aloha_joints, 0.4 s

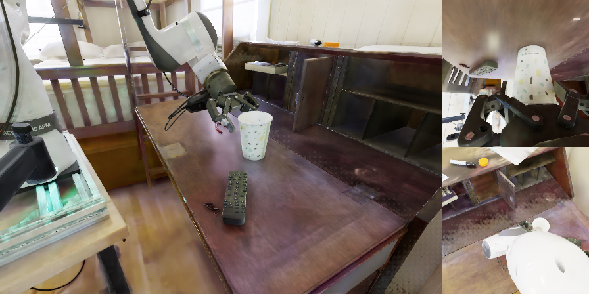R joints -15 16 -4 -136 -83 128 148, 430 -320 74, -7 -82 -57, 100 -9 1, 87. Camera 35 -673 296, 57 67 -47, 76 -65 0
[-0.262, 0.275, -0.072, -2.373, -1.456, 2.235, 2.577, 0.99]

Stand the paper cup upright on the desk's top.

[-0.273, 0.303, -0.082, -2.338, -1.465, 2.245, 2.560, 0.99]
